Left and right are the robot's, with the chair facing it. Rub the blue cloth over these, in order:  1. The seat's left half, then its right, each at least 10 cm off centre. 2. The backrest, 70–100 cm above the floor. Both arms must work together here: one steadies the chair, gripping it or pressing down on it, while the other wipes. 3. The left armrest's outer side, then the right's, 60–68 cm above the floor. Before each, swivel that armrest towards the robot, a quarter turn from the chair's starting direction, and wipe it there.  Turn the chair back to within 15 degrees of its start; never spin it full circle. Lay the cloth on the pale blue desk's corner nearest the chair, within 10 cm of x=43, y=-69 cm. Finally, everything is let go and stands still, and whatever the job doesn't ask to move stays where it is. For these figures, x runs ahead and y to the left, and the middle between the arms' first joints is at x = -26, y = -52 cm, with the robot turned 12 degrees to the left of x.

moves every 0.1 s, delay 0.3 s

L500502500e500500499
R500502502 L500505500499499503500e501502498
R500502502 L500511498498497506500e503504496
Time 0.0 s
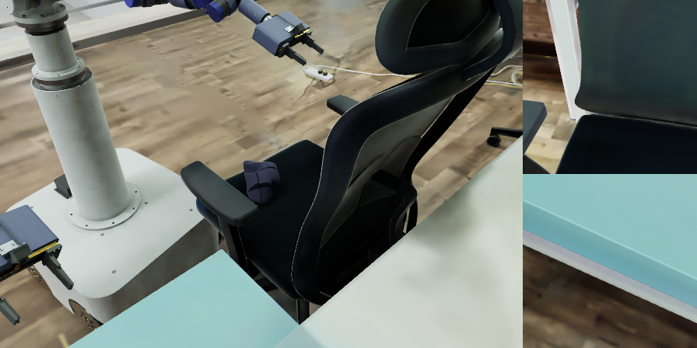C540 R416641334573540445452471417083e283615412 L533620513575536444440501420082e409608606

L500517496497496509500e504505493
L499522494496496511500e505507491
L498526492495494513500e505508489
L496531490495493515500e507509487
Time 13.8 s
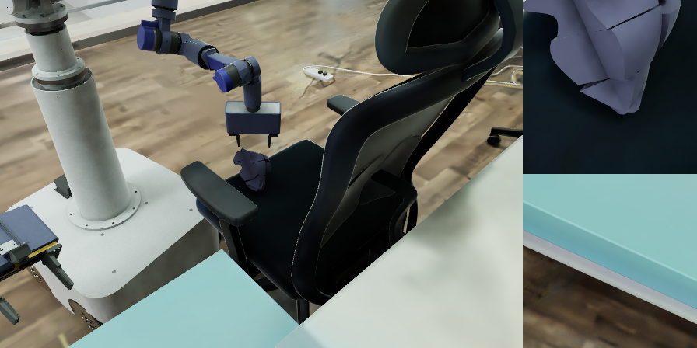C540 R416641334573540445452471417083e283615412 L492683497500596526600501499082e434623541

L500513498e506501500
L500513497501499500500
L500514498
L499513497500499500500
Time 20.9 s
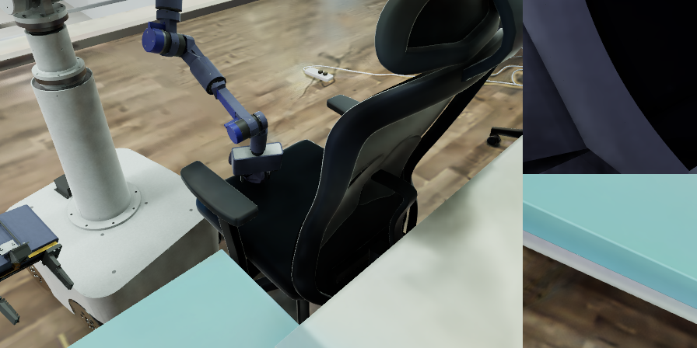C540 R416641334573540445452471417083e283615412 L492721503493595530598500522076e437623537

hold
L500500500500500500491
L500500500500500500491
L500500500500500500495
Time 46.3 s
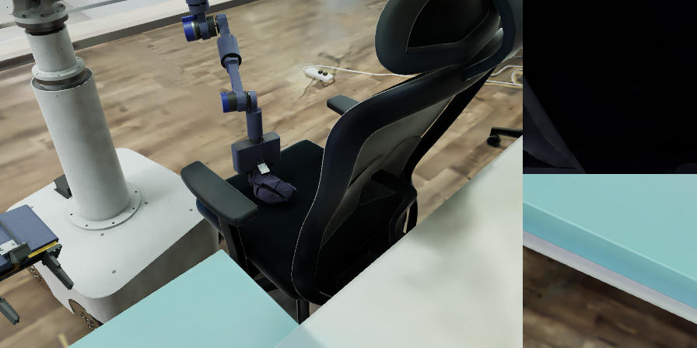C540 R416641334573540445452471417083e283615412 L495722497506599491411501454043e460625583

L489500491500505500490
L493500494500504500490
L493500494500504500490
L490500491500505500490
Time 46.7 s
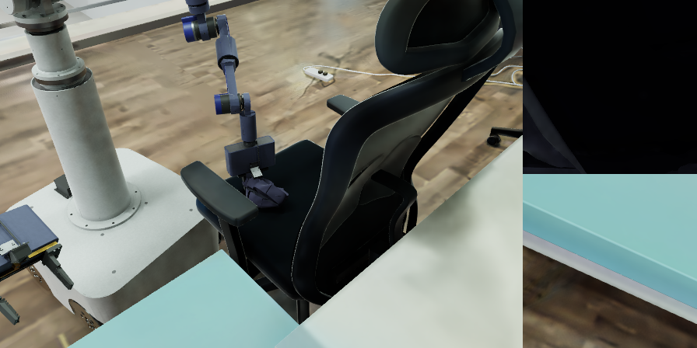C540 R416641334573540445452471417083e283615412 L490722493506599490408502461043e460625580

L488500491500506500490
L488499491500506501490
L489498492500506501490
L488498491500506500490
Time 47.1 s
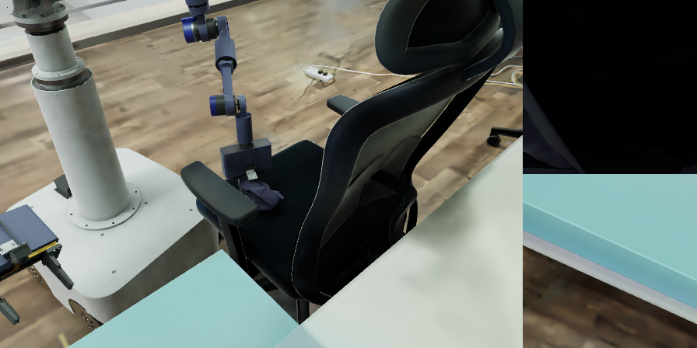C540 R416641334573540445452471417083e283615412 L487721489506599490406502466043e460625579

L487499492500506500490
L491499494500504500490
L500498493
L506498491
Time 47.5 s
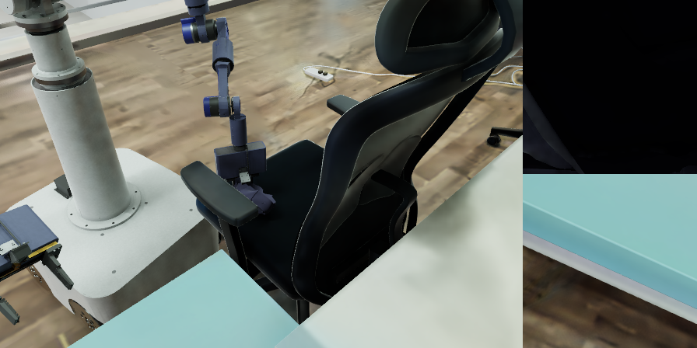C540 R416641334573540445452471417083e283615412 L483721486505599489404502473043e460626576

L508498490
L508498489
L509499488
L510499489
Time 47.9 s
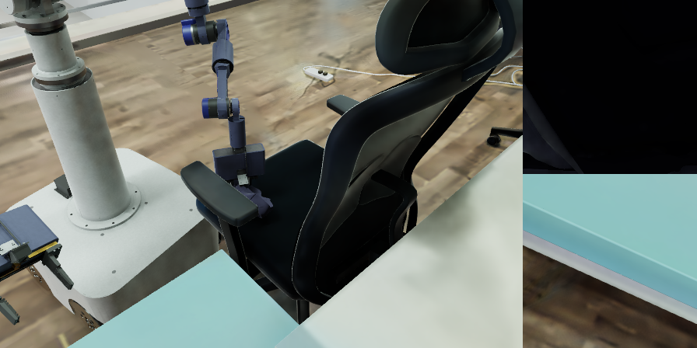C540 R416641334573540445452471417083e283615412 L483720482504599490403501475043e462626573

L509499489
L508499490
L508499490
L509500489
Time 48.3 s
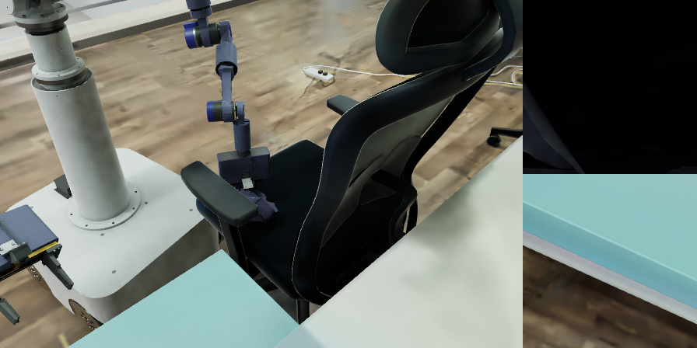C540 R416641334573540445452471417083e283615412 L487720478504599490403501476043e464626569

L509499489
L509499489
L510499488
L510499488
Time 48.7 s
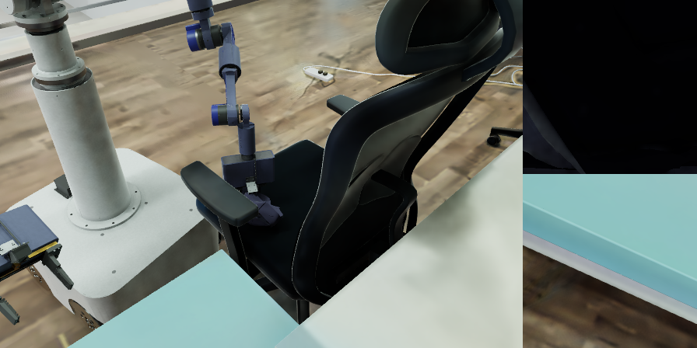C540 R416641334573540445452471417083e283615412 L490720475504599490403501476043e466626564

L509500489
L508500490
L508499490
L509499489
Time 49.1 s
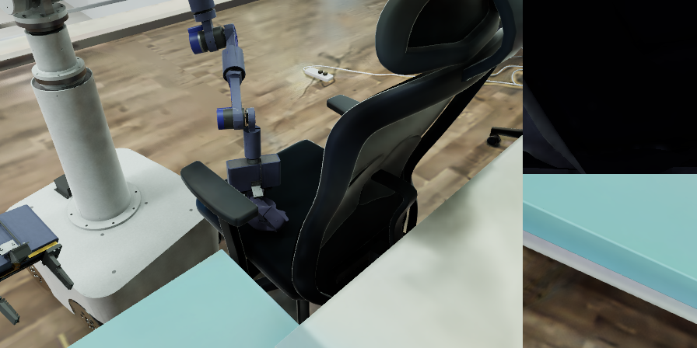C540 R416641334573540445452471417083e283615412 L494720470504599490403501476043e469625559

L510499489
L509499489
L509500488
L509500489
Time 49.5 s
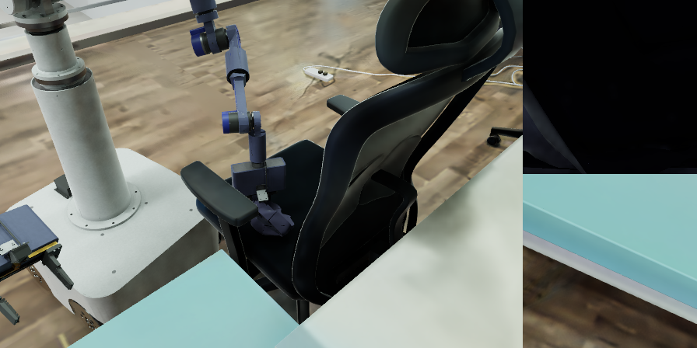C540 R416641334573540445452471417083e283615412 L498720466504599490403501476043e471624554

L510499489
L508499490
L508499489
L509501489
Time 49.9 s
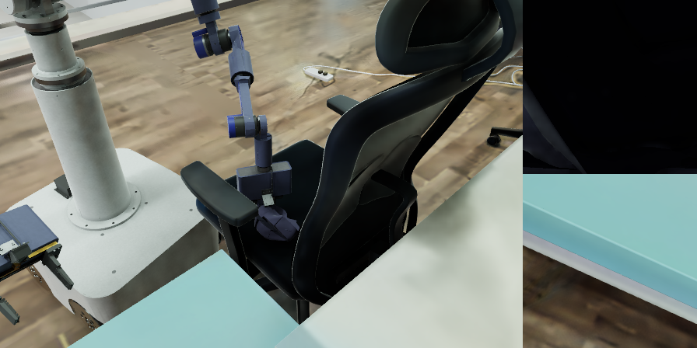C540 R416641334573540445452471417083e283615412 L502720461504599490403501476043e474622548

L510501488
L509500488
L509499489
L509499489
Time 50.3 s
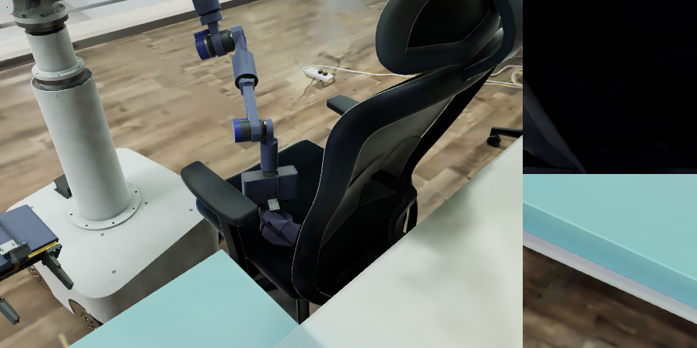C540 R416641334573540445452471417083e283615412 L505720457504599490403501476043e476621544

L509500488
L508500490
L500499499
L494501507
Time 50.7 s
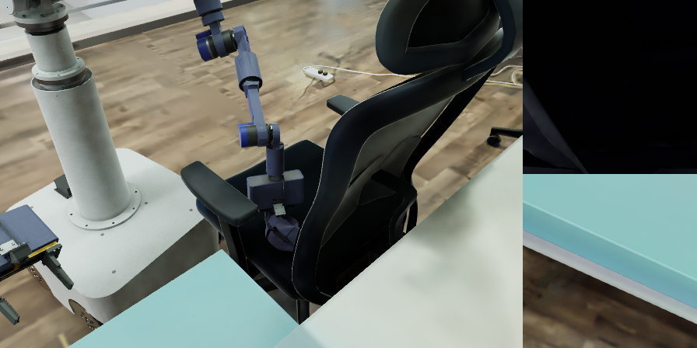C540 R416641334573540445452471417083e283615412 L509720453504599490403501476043e478619538

L491504510
L491503511
L490501511
L490501512
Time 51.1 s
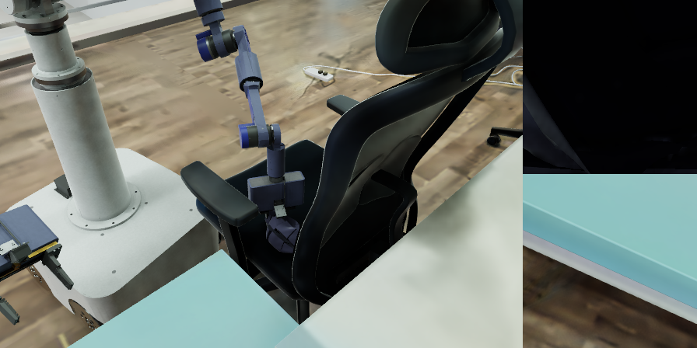C540 R416641334573540445452471417083e283615412 L508720452504599489403501476043e477619538

L491501511
L491501511
L491501512
L491501512
